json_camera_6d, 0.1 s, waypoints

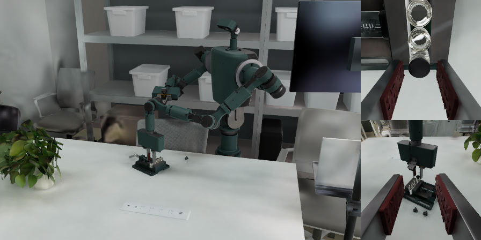R -104 -92 1968, -20 60 -78, -98 -7 19, 26. L -146 198 1777, 1 94 34, 75 22 -62, 28. Camera 870, 0 -94 -34
{"right": {"position": [-0.104, -0.092, 1.968], "rotation": [-0.061, -0.800, -0.597, -0.979, -0.070, 0.193], "gripper": 0.026}, "left": {"position": [-0.146, 0.198, 1.777], "rotation": [0.660, -0.264, 0.703, 0.751, 0.221, -0.622], "gripper": 0.028}}

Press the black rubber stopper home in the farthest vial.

{"right": {"position": [-0.104, -0.092, 1.968], "rotation": [-0.068, -0.801, -0.594, -0.976, -0.071, 0.207], "gripper": 0.026}, "left": {"position": [-0.146, 0.193, 1.775], "rotation": [0.659, -0.265, 0.704, 0.752, 0.224, -0.620], "gripper": 0.026}}
